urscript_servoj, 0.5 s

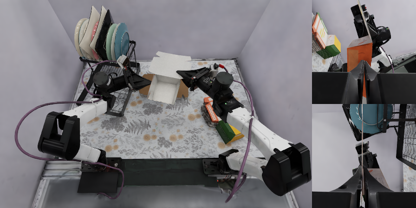R joints 23 66 45 21 -17 93, 327 -76 339, 77 64 -1, -3 2 -100, 2. L joints -15 84 44 56 58 -88, 295 60 318, 29 -94 15, -30 6 95, 0. Camera -140 6 849, 52 3 -86, 2 -100 -2
servoj([0.3943, 1.1561, 0.7814, 0.3686, -0.2976, 1.6181]) # right
rq_move(250) # right
servoj([-0.2652, 1.4598, 0.7599, 0.9842, 1.0047, -1.5436]) # left
rq_move(255) # left

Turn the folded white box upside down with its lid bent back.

rq_move(255) # right
servoj([-0.2790, 1.4566, 0.7243, 1.0271, 0.9735, -1.5315]) # left
rq_move(254) # left
